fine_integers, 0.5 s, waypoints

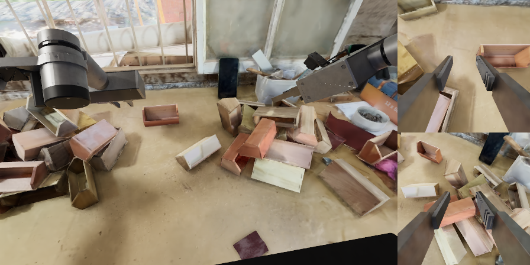R 498 -260 205, 61 33 -72, 48 -88 0, 36. L 654 147 119, 64 -1 -77, 0 -100 0, 33. Base. Head -9 43. Camera 143 -7 446, 73 -10 -68, -15 -99 -1
49807,-26022,20476,-26652,-6843,-10852,3568,65404,14732,11904,29470,-35,10744,3277,0,0,0,-1509,7483

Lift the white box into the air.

49807,-26032,20464,-26660,-6868,-10857,3406,58099,5820,8848,28086,-7544,7520,3348,0,0,-5,-1498,7476
